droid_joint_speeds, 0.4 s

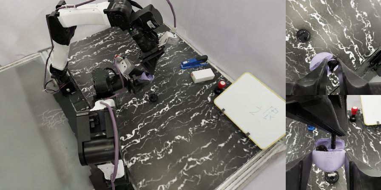R joints 66 91 41 56 74 -5, 290 -49 217, 99 -13 4, -13 -99 -1, 50. L joints -43 116 125 -62 13 -17, 321 -65 253, 29 -57 -77, -56 -75 35, 16. Camera 13 -445 831, 30 45 -84, 83 -56 0

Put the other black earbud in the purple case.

[0.00, 0.01, 0.01, -0.01, 0.01, -0.01, 0.92, -0.01, -0.02, -0.06, 0.04, 0.00, -0.01, 1.00]
